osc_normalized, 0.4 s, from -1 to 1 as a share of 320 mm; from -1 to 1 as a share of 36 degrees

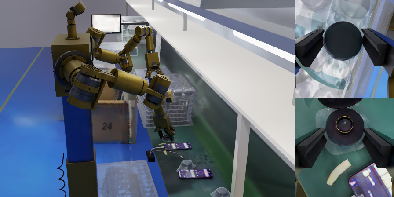R 457 80 19, 27 43 -86, 85 -52 1, 54. L 445 426 234, 10 -33 -94, -95 -31 0, 56. Camera 83 -1766 958, 13 93 -34, 99 -14 0

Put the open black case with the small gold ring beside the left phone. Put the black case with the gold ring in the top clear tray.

[0.000, 0.000, 0.000, 0.000, 0.000, 0.000, 0.17, 0.000, 0.002, -0.006, 0.003, 0.002, 0.001, -0.56]
